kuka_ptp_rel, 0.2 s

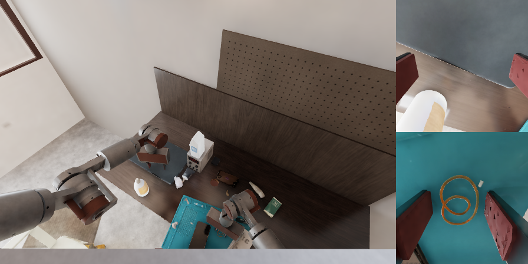R joints 104 -97 -116 -65 0 81 59, 275 -119 16, 0 0 -100, -54 -84 0, 45. L joints -125 -102 131 -36 -15 70 -29, 574 209 84, 1 0 -100, -12 -99 0, 78. Torso joints 364. Base. Camera 62 -1 981, 64 -1 -76, 0 -100 1

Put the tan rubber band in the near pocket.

R: PTP_REL {A1 0.00, A2 0.05, A3 0.00, A4 0.00, A5 0.00, A6 0.00, A7 0.00}
R: GRIP(42.8)
L: GRIP(77.6)
